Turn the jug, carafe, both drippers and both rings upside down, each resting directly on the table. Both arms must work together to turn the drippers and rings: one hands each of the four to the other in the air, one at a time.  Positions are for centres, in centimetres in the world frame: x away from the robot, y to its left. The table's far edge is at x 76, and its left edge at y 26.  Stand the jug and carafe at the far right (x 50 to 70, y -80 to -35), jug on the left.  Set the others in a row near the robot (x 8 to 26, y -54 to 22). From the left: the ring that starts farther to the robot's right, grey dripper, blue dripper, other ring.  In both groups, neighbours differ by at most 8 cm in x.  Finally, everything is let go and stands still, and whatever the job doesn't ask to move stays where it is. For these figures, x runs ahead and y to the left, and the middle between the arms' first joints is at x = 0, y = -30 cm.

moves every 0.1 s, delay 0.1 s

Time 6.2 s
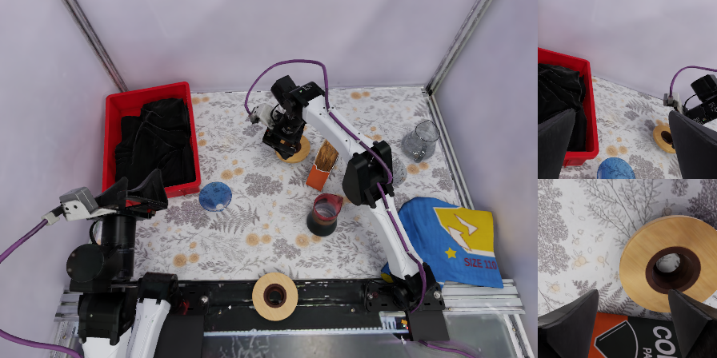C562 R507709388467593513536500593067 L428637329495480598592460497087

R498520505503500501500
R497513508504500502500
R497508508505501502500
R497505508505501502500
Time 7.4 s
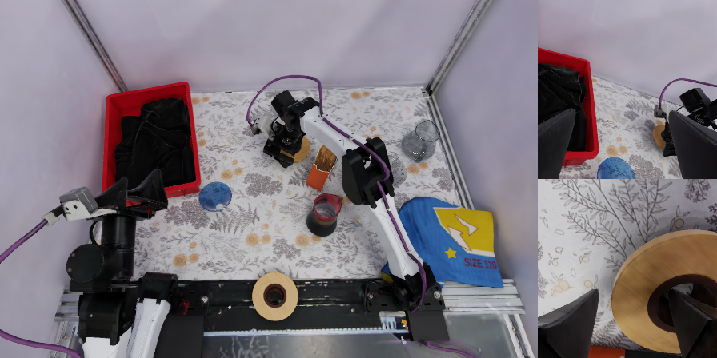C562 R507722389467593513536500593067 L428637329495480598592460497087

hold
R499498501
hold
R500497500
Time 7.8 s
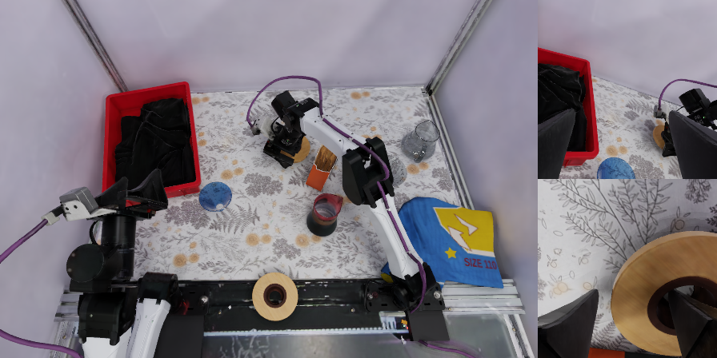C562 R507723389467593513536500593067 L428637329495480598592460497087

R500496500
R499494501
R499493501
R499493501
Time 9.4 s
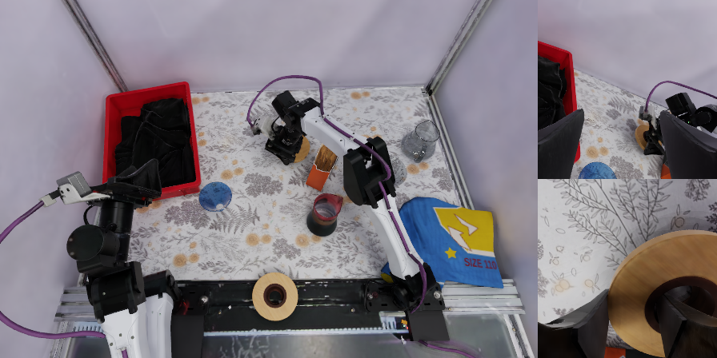C562 R507721388466593514537500593043 L428639337502483598583446489071

R486461489497505510490 L524491511506526484500
R481453484495507515490 L523491508507524486500
R480456485495507515490 L520489504507520489500
R479459480493507516490 L520489501507518490500
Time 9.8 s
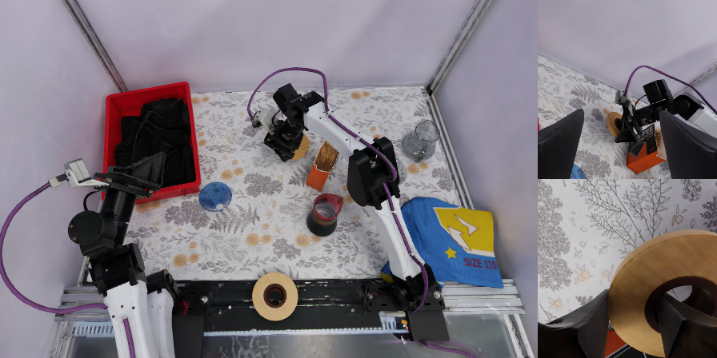C562 R504711387460590514541504591043 L432642343519481596569433473071

R479467475490507516490 L520490501507516490500
R481476473488506515490 L518492501506514491500
R479474473488506516490 L521495500505515491500
R477470474488506517490 L523494499505515490500
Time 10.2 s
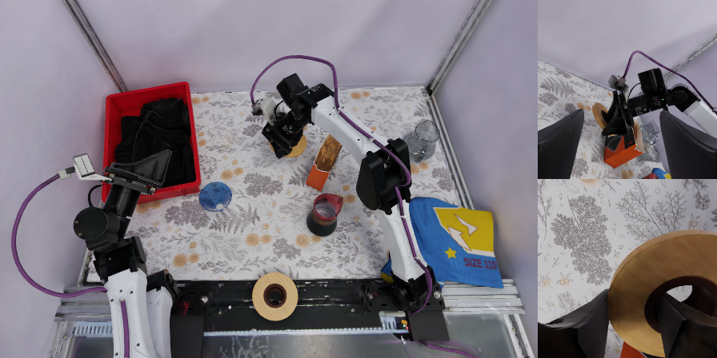C562 R500699381448585512547516587043 L436643346530476592557427463071

R476469476489505517490 L523495498505514491500
R474465476490504518490 L525495496505515490500
R472464476489504519490 L526495494506515489500
R472469477490503518490 L524495493506513490500
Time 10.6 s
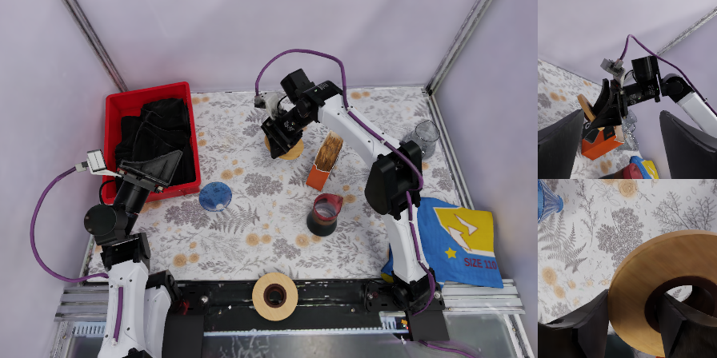C562 R497690375439579509549529582043 L442644347539473588546423456071

R469467477489503519490 L525494491506513489500
R467466478488502519490 L524491489506512489500
R468468481489502518490 L520489489506510489500
R467466482488501519490 L514490491505507491500
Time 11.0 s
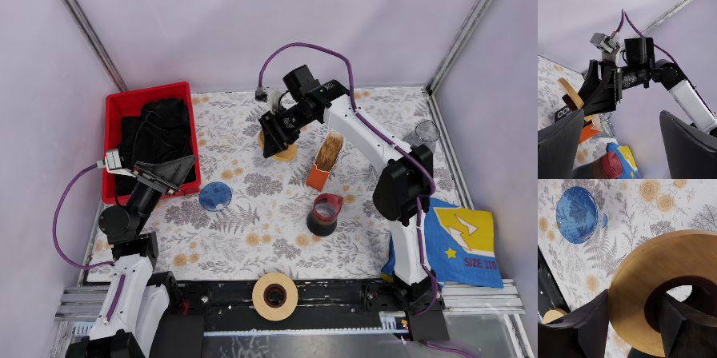C562 R492680369429570506549543576043 L451647346550469581531419450071

R467463481488501519490 L509489492506504492500
R469465482489500518490 L506489493505502493500
R468463481488499518490 L502490495504501495500
R468461481487498519490 L499491497503499496500
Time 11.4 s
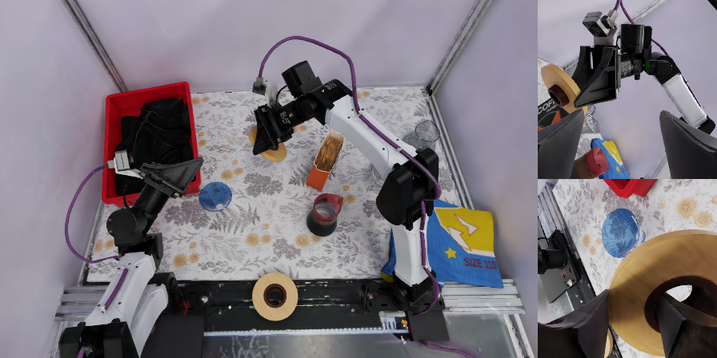C562 R484668365418558503544559567043 L456647344555464576521418446071

R470464483488497518490 L497493499502499497500
R470461483487496518490 L498494499502499497500
R470457481487495518490 L497495500502499497500
R471458482488495517490 L498496499
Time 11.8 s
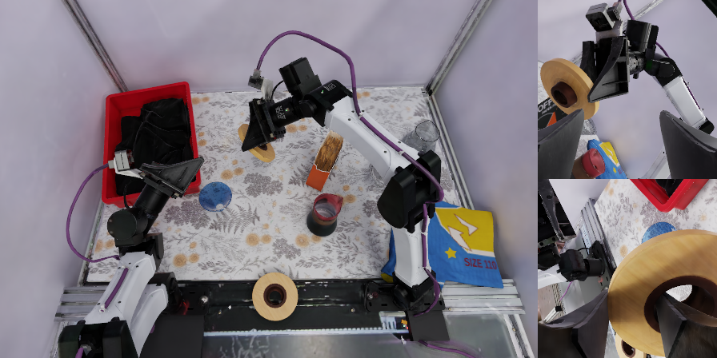C562 R479660361412547498537571560043 L456646343554462575520419445071

R471453480488493518490 L498497500
R473449480488492518490
R475449480490492518490
R478452482491491516490
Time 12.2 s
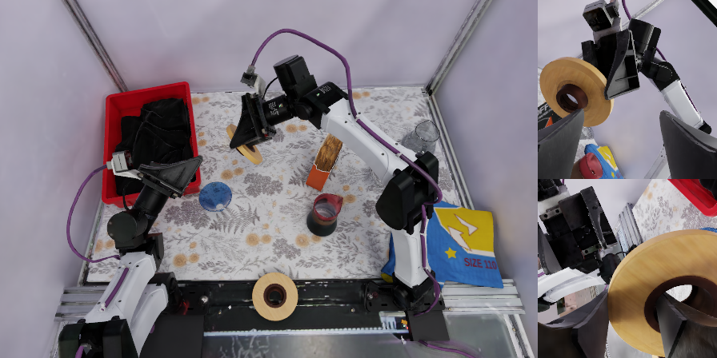C562 R472649356406534490525585547043 L456644343553459574518420443071

R481460483493491513490
R485465485494491511490
R486472488496492510490
R487481490496493508490
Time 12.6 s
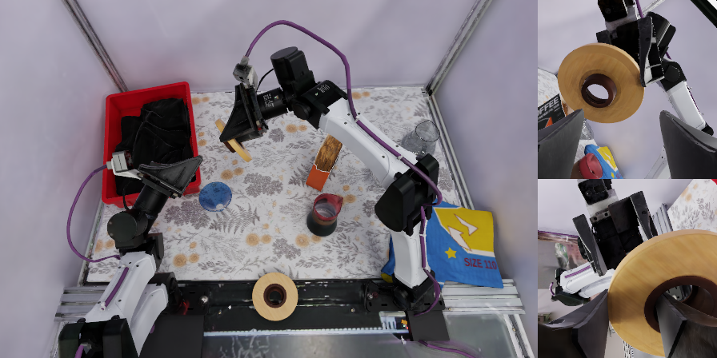C562 R468638352404523483514590540043 L456644343553459575518420443071

R488487492497494506490
R489489493498494506490
R489490493498494506490
R489489494499494506490
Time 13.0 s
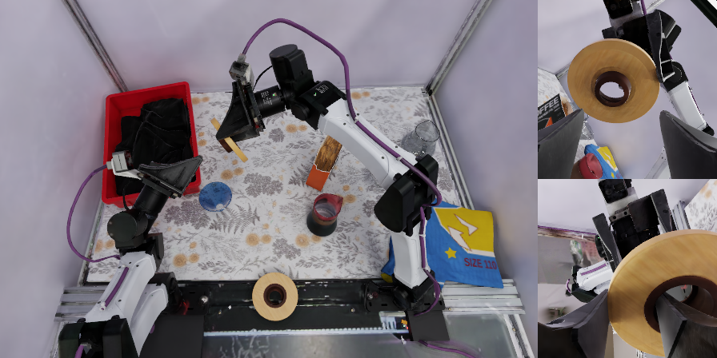C562 R467634350404518479510593536043 L456644343553459575518420443071

R489491494499494505490
R490494495500495504490
R490497497501496504490
R491501499502496503490
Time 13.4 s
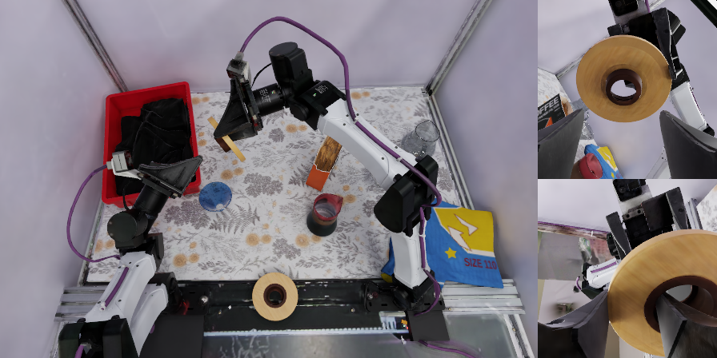C562 R466631348404515477507594533043 L456644343553459575518420443071

R491502500502497503490
R491503500502497502490
R491503500502497502490
R492504500502497502490
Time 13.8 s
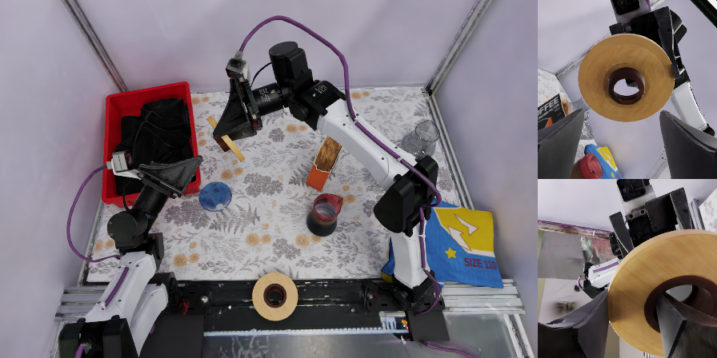C562 R466630348404514476506594534043 L456644343553459575518420443071

R493508502
R495511504
R498509505
R500504503
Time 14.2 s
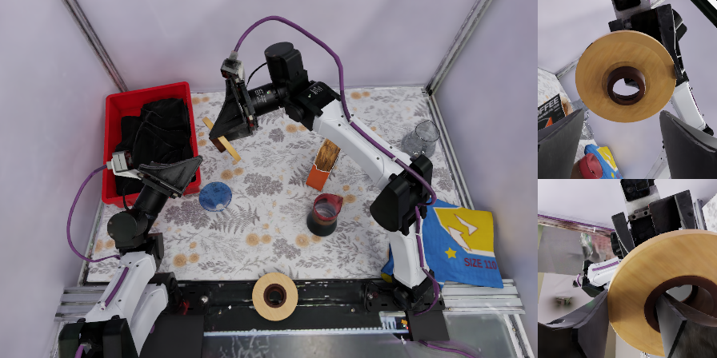C562 R464631347404513474503594535043 L456644343553459575518420443071

hold
R501498500
R501498500
R501498500
R501498500
R501498500
R501498500
R501498500
R501498500
R501498500
R501498500 L507498505
R501498500 L513497510499500500500
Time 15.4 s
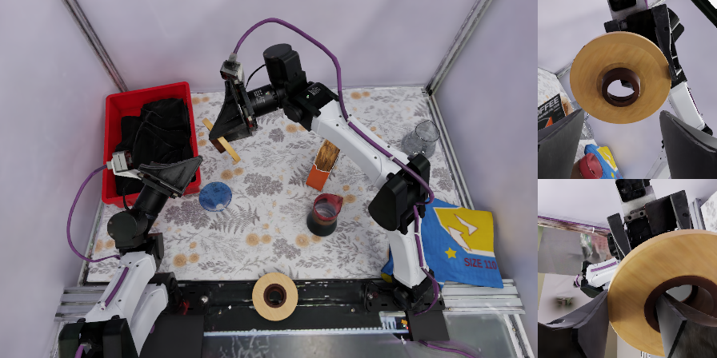C562 R464632348404513473503594535043 L456645343553460575518419444071

R501498500 L512496510
R501498500 L510490513501497501500
R501498500 L506485513504495501500
L507483513505495501500
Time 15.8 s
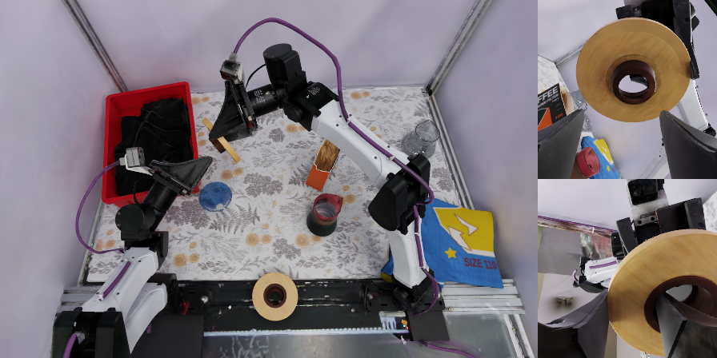C562 R464631348404513474503594535043 L461647346556464575516416448071

L507485512505496500500
L505486511504496500500
L504485509505496500500
L503483507506496500500
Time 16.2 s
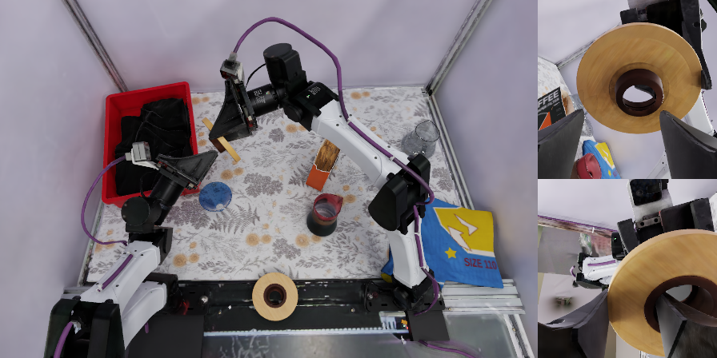C562 R464631348404513474503594535043 L464647349555465576517416449071

L503483507506496500500
L503484507505497500500
L502483506505497500500
L500484505505497500500
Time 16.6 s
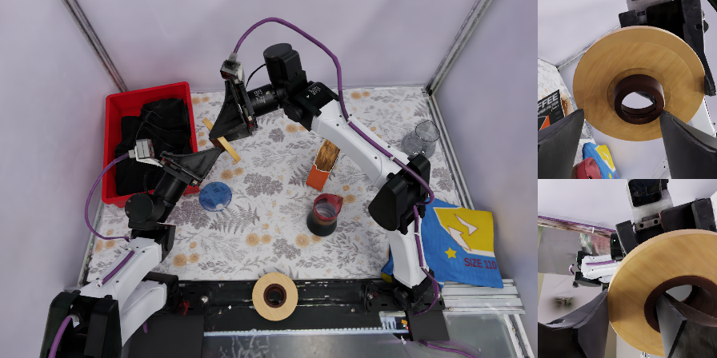C562 R464631348404513474503594535043 L466647350555465576517416449071

L499484504505497500500
L498486503505497500500
L499487502505498500500
L499487501505498500500
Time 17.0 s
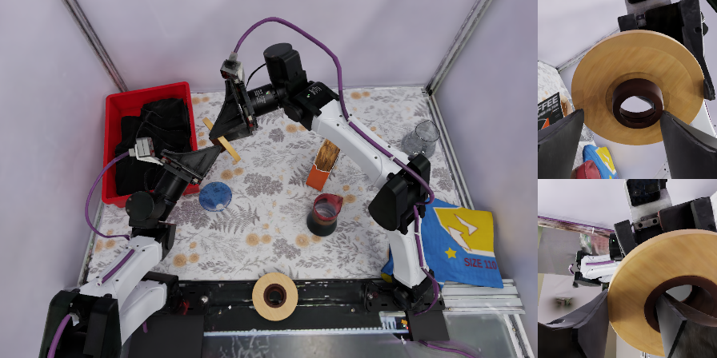C562 R464631348404513474503594535043 L466646351554465576518416449071

L499487501505498500500
L499488501505498500500
L499491500504499500500
L500494499
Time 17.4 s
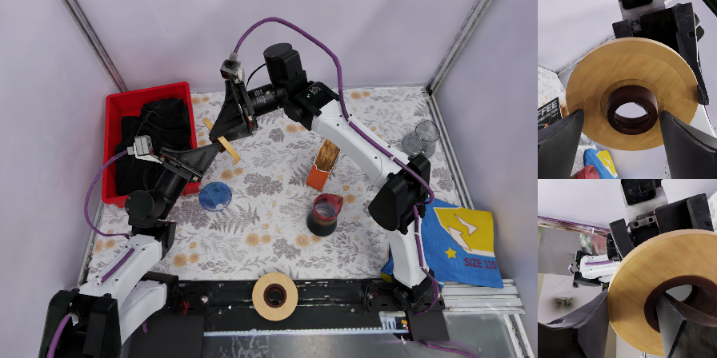C562 R464631348404513474503594535043 L466644351553463576519417447071

L500497499
L500497499
L500498499
hold
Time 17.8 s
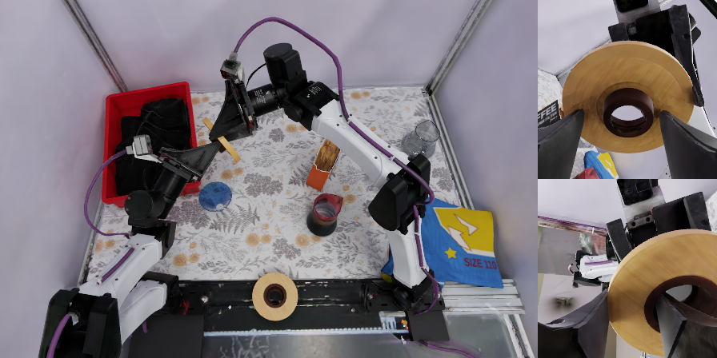C562 R464631348404513474503594535043 L465643351553462576519418445071

hold
L500500500499500500460
L500501500499500500460
L500501500499500500460
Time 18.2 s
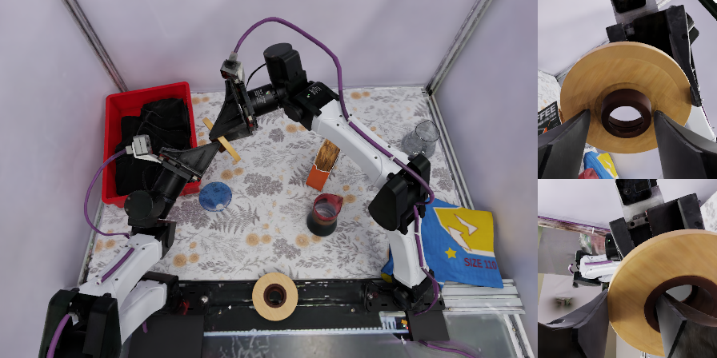C562 R464631348404513474503594535043 L465643351553461576519419445060

L500504501498500500460
L500504501498500500460
L500503501498500500460
L500503501
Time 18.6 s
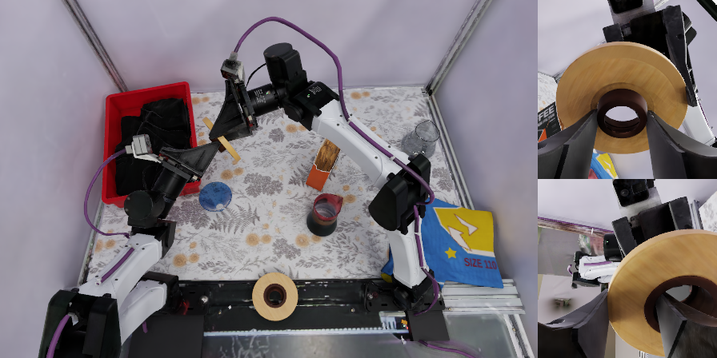C562 R464631348404513474503593536043 L466642351553460575519419444045

L500503501
L500503501
L500503501
L500503501
L500503501
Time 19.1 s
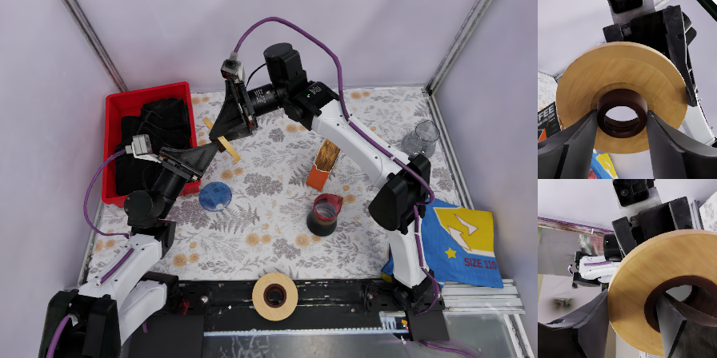C562 R464631348404513474503593535043 L466642351553461575519419444045

L500503501
L500503501
L500503501
L500503501
L500503501
L500503501
L500503500
R501500499499500500525 L500503500
R501500499499500500525 L500503500
R501500500499500500524 L501503500
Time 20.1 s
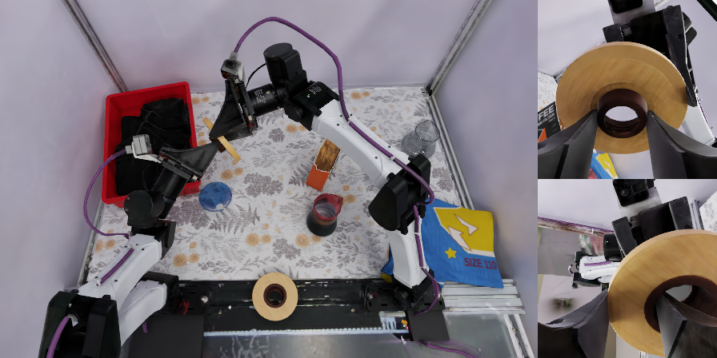C562 R464631348404513474503594535053 L466643351553462576519418446045

R500502502 L500497498
R503502505 L500497498
R507501508 L499497498
R518500516500501499500 L500497498
R528498524500503498500 L500497498
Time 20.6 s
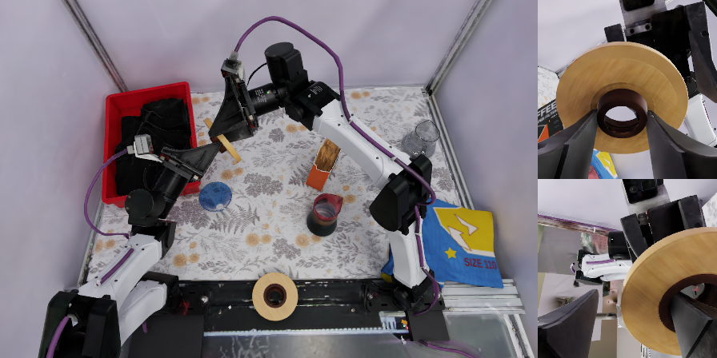C562 R465630348404512473502594535067 L466643352553463576519417447045

R528498525501504498500 L500497498
R530505528502507496500 L498498501502499501490
R530514527501509494500 L496499503501497502490
R533518529501511492500 L495500506500496503490
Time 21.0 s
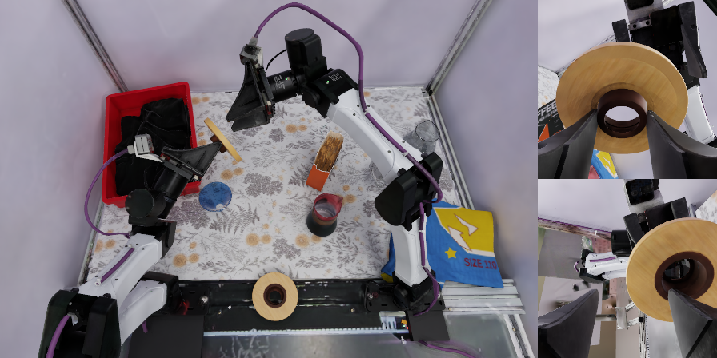C562 R474628355403513478504593535067 L466644352553464576519417447045

R538519529502513491500 L490504513497493506490
R540522528502515490500 L485507519495491508490
R540525527502517489500 L480506523494488509490
R527526520501514490500 L484498518497491507490
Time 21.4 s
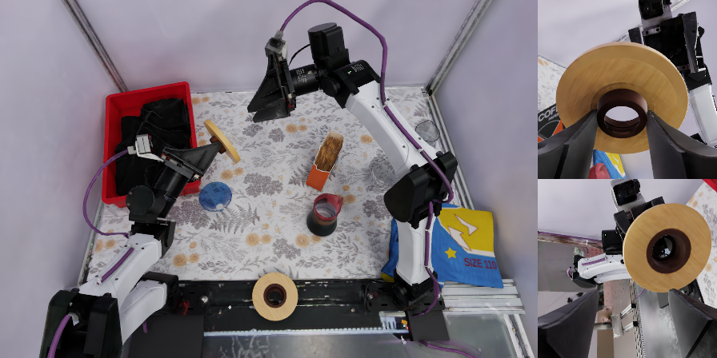C562 R486629363402517488512593535067 L464648355551471581525415454045

R528529520501514489500 L483496517497491508490
R530533521501514488500 L481498518497490509490
R538538523500516486500 L476500520495488511490
R532532521500513488500 L481496515497491509490
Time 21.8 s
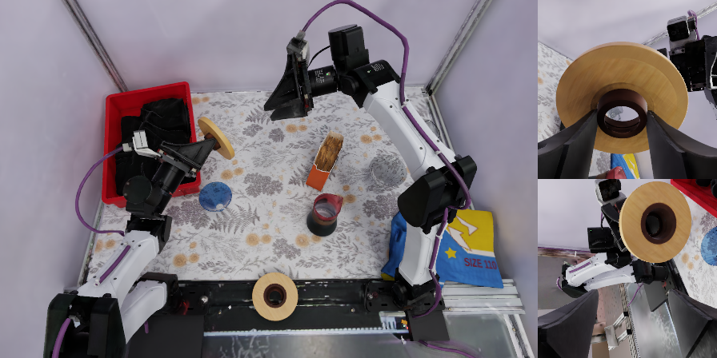C562 R494632366403522498520591535067 L460652359547480586533414461045

R533532518500513487500 L480498514496491510490
R534534515500513486500 L478499513496491510490
R540539514499514484500 L474501514494489511490
R533534513499512486500 L478496510497491509490
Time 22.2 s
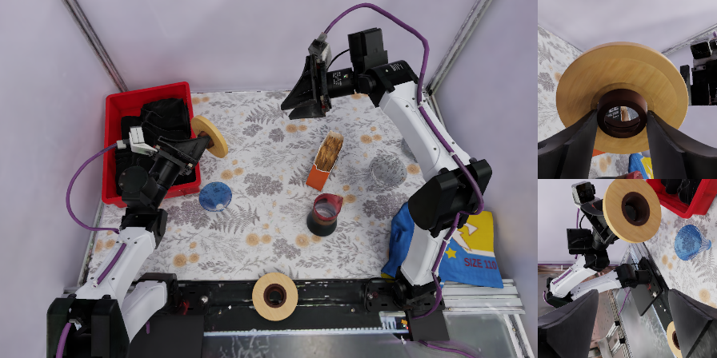C562 R505638370405531511532589532067 L454656364541493591545415473045

R536535515500512485500 L478497508496492510490
R536538514499511484500 L476498507495492511490
R542543515498513483500 L472499508494491512490
R535537513498510485500 L478496506496493510490
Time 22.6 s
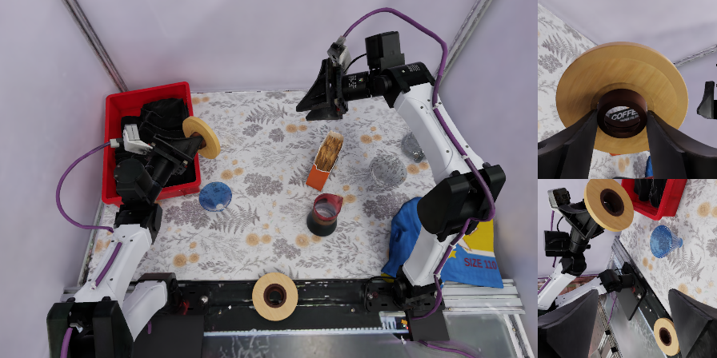C562 R515642373410539521543585529067 L448660366534504594554417484045

R536537513498510484500 L478498502495493510490
R537537514499510483500 L476500500493493510490
R543540515498511481500 L471500500492492512490
R536536512497509484500 L476495500495494510490
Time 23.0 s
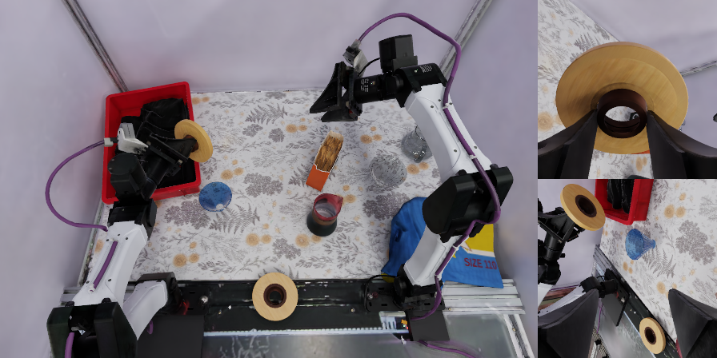C562 R525648377417547529554580525067 L442664367527516595561421496045

R538536513497509483500 L477497497495495510490
R539538513496509482500 L477499494493495510490
R544541515496510480500 L472500493491494511490
R538537513496508483500 L478494495494496509490
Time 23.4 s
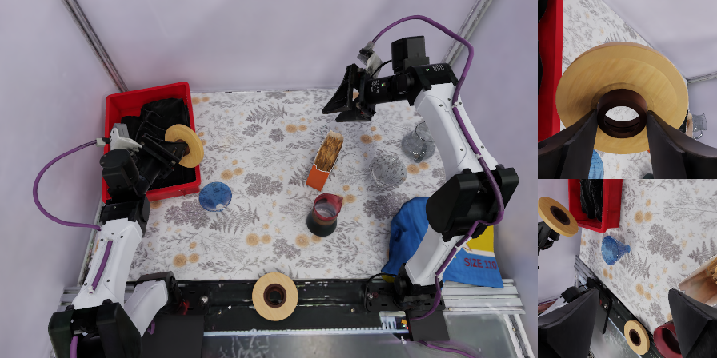C562 R533653380424554536563575521067 L436668366521526594567426506045

R539538514495508483500 L479495492494496510490
R541540516494508482500 L478499488492496510490
R546543518494509480500 L474501486490496511490
R540540517494507483500 L478496489493497509490
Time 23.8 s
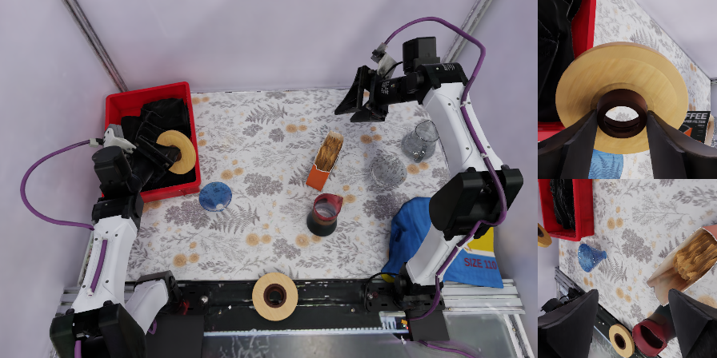C562 R544658384435563543574566515067 L429671363514539591572433518045

R541541517493507482500 L480496486492497509490
R543541517493506481500 L481498483491498509490
R549542519493507479500 L477499479489497509490
R542539515492506482500 L481496483492498508490
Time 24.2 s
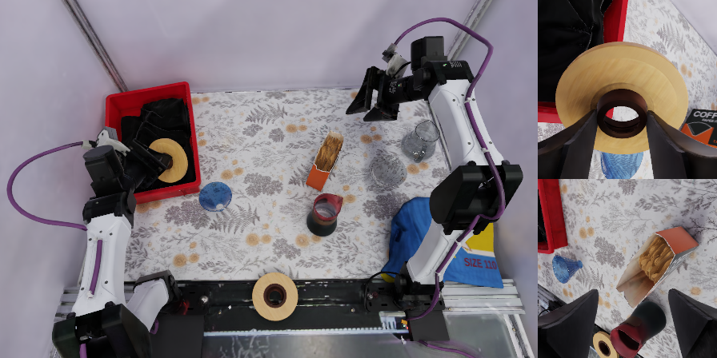C562 R554663388446570547582557509067 L423674359507550586576441528045

R543539513491506482500 L482497480491499508490
R545539513491506482500 L483498477489499508490
R551540514491506480500 L479498473487499508490
R544538510491505483500 L483496479491499507490
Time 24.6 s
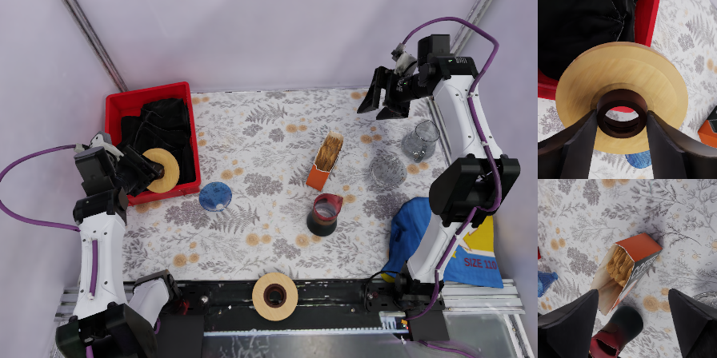C562 R564668393458577549588547502067 L417676353501560580578449537045

R545539509490505482500 L485498475489500507490
R546539508490505481500 L486501472487501506490
R552539511490506480500 L483500467485500507490
R545537507490505483500 L486497474489500506490
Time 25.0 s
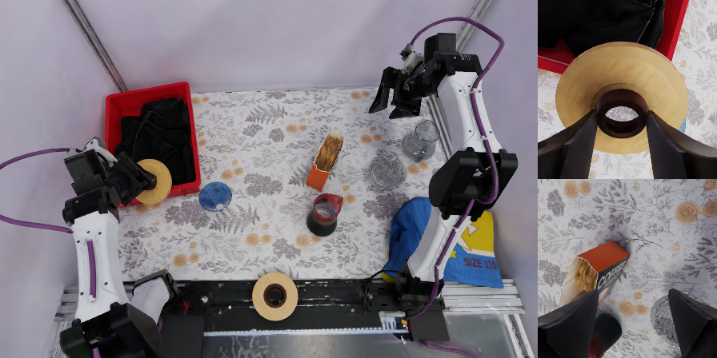C562 R575673397470582549593536496067 L412678346497569572580459543045

R547538505489505482500 L487500472487501505490
R548538504488505482500 L487501470486502505490
R554538506488505480500 L483501465484501505490
R546536503488504483500 L488499472487502504490
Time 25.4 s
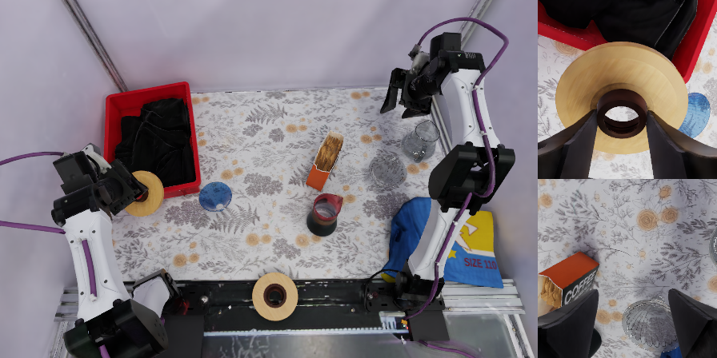C562 R586677400483586549596525490067 L408679339493578563581468549045

R548538499487505482500 L485503472486503505490
R549538498486505482500 L481506471484503506490
R551537500487505481500 L476507470484502506490
R547536499487504483500 L473513471484503507490
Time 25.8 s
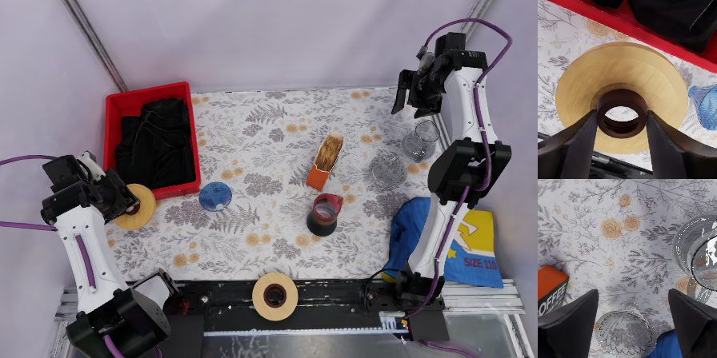C562 R596682403496588546598513485067 L403682331490585551583479552045

R540535494487503485500 L471517474484504507490
R533530492487502487500 L470522476484504507490
R524525492489501490500 L475531479486504505490
R520523493490501492500 L481538482489504504490
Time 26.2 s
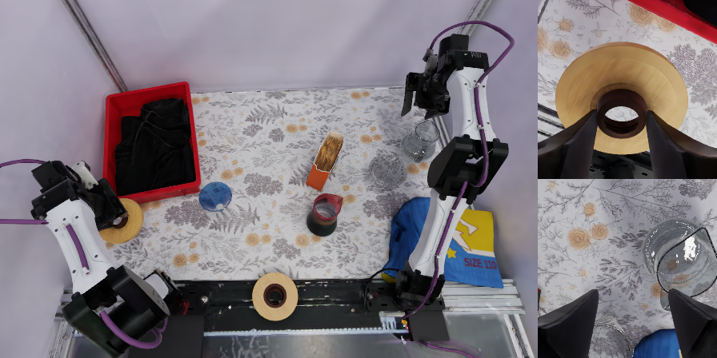C562 R604686404505590543598504481067 L395687325485591539584490554045

R516524491490501494500 L485541485492504503490
R514524492490501494500 L489527491495503503490
R514524492490500494500 L491522495498502503490
R513524492490500494500 L494519498500501503490
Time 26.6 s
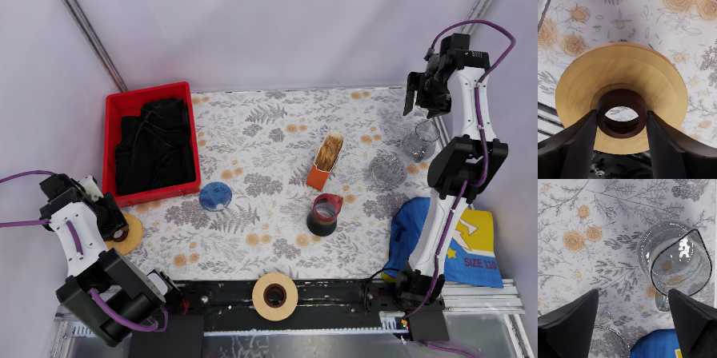C562 R606686404507590543598501480067 L390699321485594530586498552045

R511522492491500495500 L497522497
R509515494493500497500 L499521496
R505505496497500498500 L498516498
R502498499 L498513498
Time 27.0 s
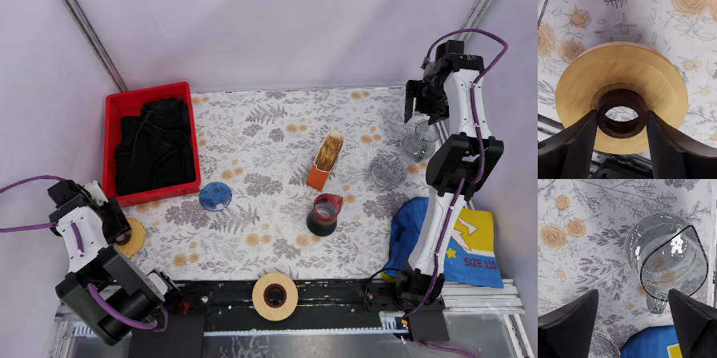C562 R609692402511593535598496481067 L390706320483594530586499551045

R500496500 L499508498
R498496500 L500508497
R498496500 L500508496
R498496501 L501510495
